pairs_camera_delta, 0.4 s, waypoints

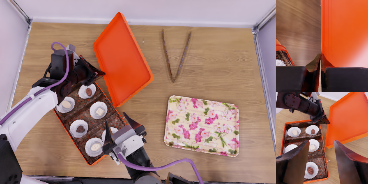R -58 78 478, -48 -82 31, 88 -46 14, 50. L -152 -77 729, 39 -37 84, 66 -53 -54, 2. Camera 752, 0 -29 -96

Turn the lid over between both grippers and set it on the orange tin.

R: position x=+0 y=+0 z=+0 rotation rx=+0.0 ry=+0.1 rz=+0.0 grip=+1 | L: position x=+4 y=-27 z=-48 rotation rx=+11.5 ry=+9.5 rz=-5.1 grip=-2
